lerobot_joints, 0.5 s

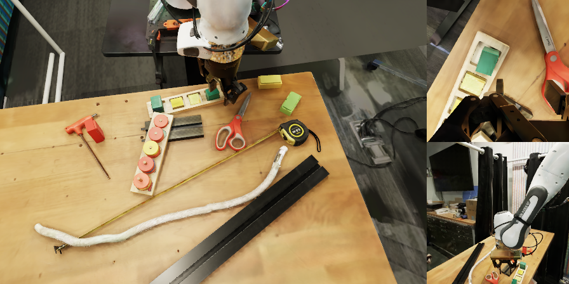R joints -5 12 18 -142 -7 150 66, 452 117 83, -5 0 -100, 73 68 -4, 48. Camera 864 103 642, -45 0 -89, -2 100 1
{"j1.pos": -4.7, "j2.pos": 12.1, "j3.pos": 18.1, "j4.pos": -141.5, "j5.pos": -6.8, "j6.pos": 150.2, "j7.pos": 65.8, "grip.pos": 59}

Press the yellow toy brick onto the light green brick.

{"j1.pos": 11.1, "j2.pos": 6.9, "j3.pos": 21.6, "j4.pos": -149.1, "j5.pos": -6.4, "j6.pos": 154.8, "j7.pos": 118.6, "grip.pos": 60}
